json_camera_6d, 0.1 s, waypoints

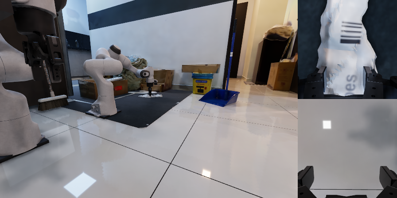R -271 -53 350, 1 97 24, -87 -11 48, 85. L 13 -40 1557, 1 97 24, 7 23 -97, 39. Camera 347, 0 -97 -24
{"right": {"position": [-0.271, -0.053, 0.350], "rotation": [-0.495, 0.208, -0.844, -0.869, -0.112, 0.482], "gripper": 0.085}, "left": {"position": [0.013, -0.040, 1.557], "rotation": [0.998, -0.024, 0.066, 0.070, 0.234, -0.970], "gripper": 0.039}}

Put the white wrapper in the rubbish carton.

{"right": {"position": [-0.271, -0.053, 0.350], "rotation": [-0.495, 0.208, -0.844, -0.869, -0.112, 0.482], "gripper": 0.085}, "left": {"position": [0.013, -0.050, 1.555], "rotation": [0.998, -0.018, 0.057, 0.059, 0.233, -0.971], "gripper": 0.000}}
